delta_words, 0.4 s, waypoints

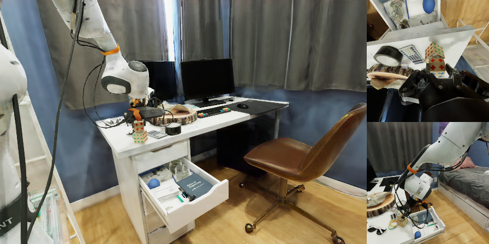R -249 260 879, -23 83 51, -92 -2 -39, 53. Camera 357, -2 28 96, 100 7 0

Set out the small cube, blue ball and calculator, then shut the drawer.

R right 1 down 10 away 2 tipaway 1 close 41
